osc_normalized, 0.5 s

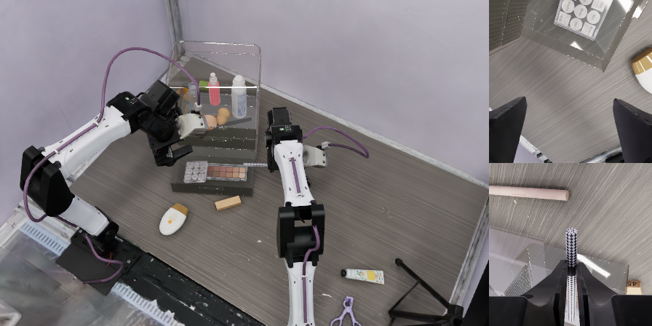R 433 1 103, 37 -2 -93, -82 -48 -31, 9. L 278 259 179, 38 -16 -91, -67 -73 -15, 80. Camera -231 -288 1215, 47 28 -84, 51 -86 0

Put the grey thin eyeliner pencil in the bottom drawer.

[-0.095, 0.336, 0.024, 0.069, -0.181, -0.043, 1.00, -0.086, 0.115, 0.110, -0.117, -0.117, 0.183, -0.80]
